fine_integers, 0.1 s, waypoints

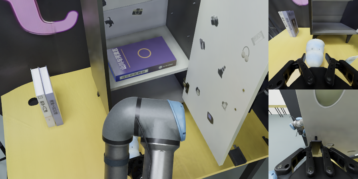R 268 -223 557, -2 82 -57, 100 3 0, 33. L 380 144 139, 86 1 -50, 1 -100 0, 76. Camera -190 322 1307, 60 -20 -77, -32 -95 0
26839,-22269,55718,-16156,-16619,-8464,3270,38020,14355,13863,-27220,-198,-15641,7592

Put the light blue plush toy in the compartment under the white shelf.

26782,-22254,55708,-16234,-16504,-8430,0,38230,14460,13387,-27224,-212,-15597,8760
